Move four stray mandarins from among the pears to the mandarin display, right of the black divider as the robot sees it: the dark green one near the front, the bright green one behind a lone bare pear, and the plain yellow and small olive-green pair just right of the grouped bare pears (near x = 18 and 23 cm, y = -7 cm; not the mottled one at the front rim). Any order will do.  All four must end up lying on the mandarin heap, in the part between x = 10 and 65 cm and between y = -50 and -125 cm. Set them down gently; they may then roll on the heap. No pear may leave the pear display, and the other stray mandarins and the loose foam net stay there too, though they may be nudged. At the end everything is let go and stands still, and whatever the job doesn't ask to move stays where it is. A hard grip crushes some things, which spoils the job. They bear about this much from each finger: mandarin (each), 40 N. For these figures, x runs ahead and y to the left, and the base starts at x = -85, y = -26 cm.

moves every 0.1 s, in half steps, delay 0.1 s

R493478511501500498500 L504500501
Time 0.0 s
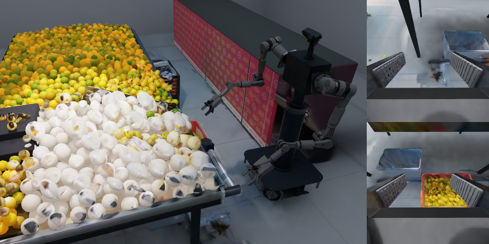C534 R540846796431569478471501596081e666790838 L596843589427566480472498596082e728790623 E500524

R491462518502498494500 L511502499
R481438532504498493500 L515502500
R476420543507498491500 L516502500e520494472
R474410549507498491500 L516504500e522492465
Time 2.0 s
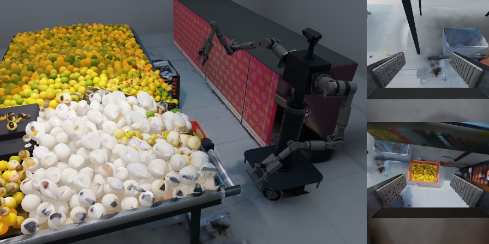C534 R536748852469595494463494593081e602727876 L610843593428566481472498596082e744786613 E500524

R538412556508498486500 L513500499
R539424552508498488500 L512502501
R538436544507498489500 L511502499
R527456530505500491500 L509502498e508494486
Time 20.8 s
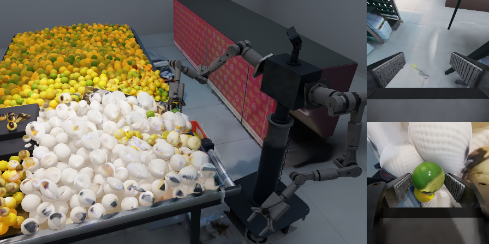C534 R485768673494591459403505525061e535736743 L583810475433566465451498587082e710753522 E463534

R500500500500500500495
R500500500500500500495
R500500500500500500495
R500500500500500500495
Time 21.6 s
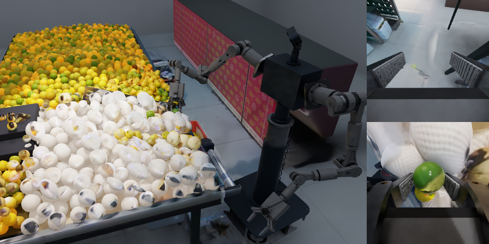C534 R485768673494591459403504524054e535736743 L583810475433566465451498587082e710753522 E463534

R499480508500500500508
R502460516
R502442526
R503430532
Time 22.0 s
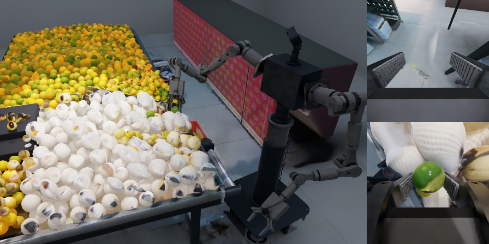C534 R486761677494591459403505525054e532733745 L583810475433566465451498587082e710753522 E463534

R478420544501512504500
R456416555501524506500
R438430558499534506500
R424444556499542506500
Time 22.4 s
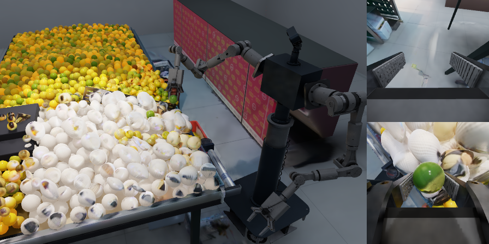C534 R478744688485591461408502540054e526725748 L583810475433566465451498587082e710753522 E463534

R420454559501542506500
R417458563501542508500
R416464570501538508500
R414468574501536506500
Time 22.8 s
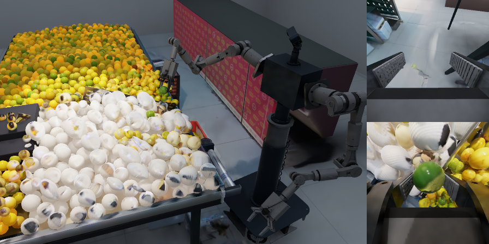C534 R462736700471590468423498564054e523719751 L583810475433566465451498587082e710753522 E463534

R415472578499534504500e489458532
R417474580499530504500e491456534
R420478585503528504500
R420478585501526504500
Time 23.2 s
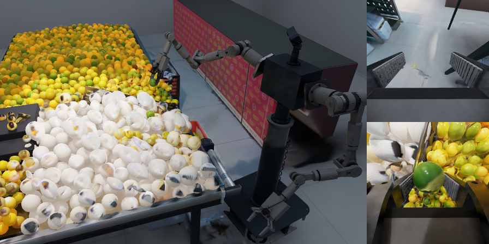C534 R441730719459588477444496583054e520710757 L583810475433566465451498587082e710753522 E463534

R422480585501524504500
R422482585500526502500
R422480583500524502500
R422480583501524504500
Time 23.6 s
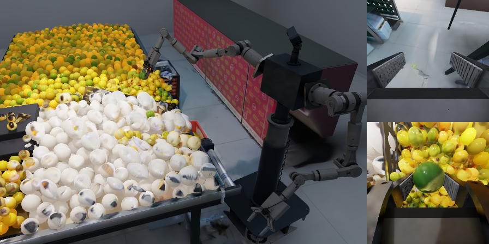C534 R424726738454587486461494592054e516701759 L583810475433566465451498587082e710753522 E463534

R422488583501524504500e483446507
R421494581501522504500e480444499
R433522563500518502500
R444548541498512502500
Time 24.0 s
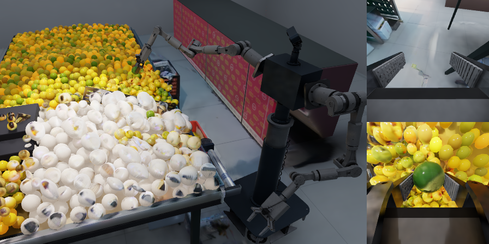C534 R408725753449586494476493597054e513692759 L583810475433566465451498587082e710753522 E463534

R460568518498506500500
R476578500
R485562494
R491546495
